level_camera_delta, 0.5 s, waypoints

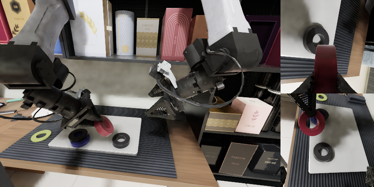R 40 168 337, -79 56 24, 15 -21 97, 94. L -132 241 335, 56 72 41, 75 -65 12, 22. Camera 398, 1 38 93, 100 -4 0

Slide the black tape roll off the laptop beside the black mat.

R470552485498477505500 L517513482510526469489
